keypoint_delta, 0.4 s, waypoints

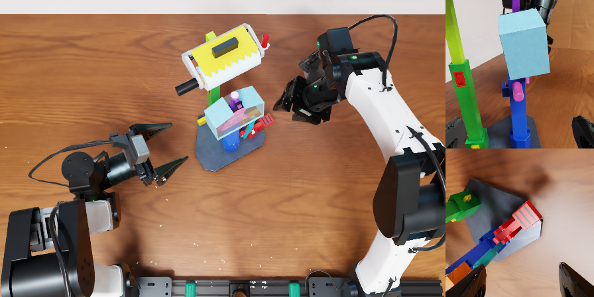R 145 780 365, -48 88 8, 84 48 -25, 50. L -100 714 263, 90 -1 44, 44 4 -90, 74. Camera 909, 0 94 33, 100 0 0

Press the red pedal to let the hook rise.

R509480498503500508495497513 L500500500502499496498499504
